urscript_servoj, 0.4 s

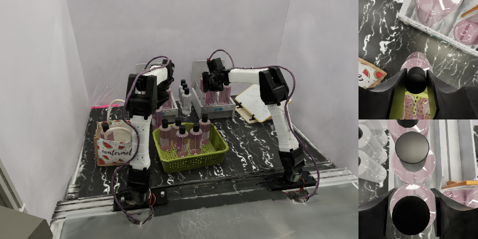R joints 26 121 105 -17 23 14, 551 -104 175, 86 -2 -51, -2 -100 1, 51. L joints -21 107 97 -51 -29 -39, 432 205 174, 58 30 -76, 46 -89 -1, 27. Camera -653 264 776, 83 -14 -54, -16 -99 0
servoj([0.4472, 2.1176, 1.8301, -0.3007, 0.4011, 0.2488]) # right
rq_move(110) # right
servoj([-0.3688, 1.8750, 1.7012, -0.8862, -0.5095, -0.6887]) # left
rq_move(178) # left

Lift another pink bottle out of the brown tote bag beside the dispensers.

servoj([0.4466, 2.1254, 1.8370, -0.3038, 0.4025, 0.2480]) # right
rq_move(228) # right
servoj([-0.3648, 1.8847, 1.5935, -0.7579, -0.5160, -0.6790]) # left
rq_move(254) # left
